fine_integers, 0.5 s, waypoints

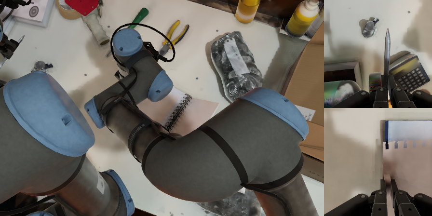R 501 268 43, 0 0 -100, -20 -98 0, 8. L 393 580 278, 0 0 -100, -10 -100 0, 4. Camera 70 14 1135, 35 13 -93, 35 -94 0
50079,26770,4298,-31244,3192,-63,845,39330,58012,27824,31330,-1528,-31,446

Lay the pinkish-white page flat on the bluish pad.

50194,27472,3214,-31243,3182,-66,2310,39326,58009,27815,31320,-1552,-43,0
